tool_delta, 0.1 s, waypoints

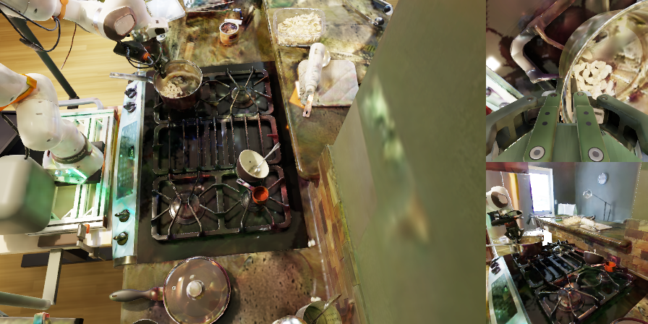R -317 992 870, 16 98 -15, 83 -21 -51, 10. Camera 1110, -1 89 45, 100 1 0

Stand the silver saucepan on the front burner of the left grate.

R504502499499501499490
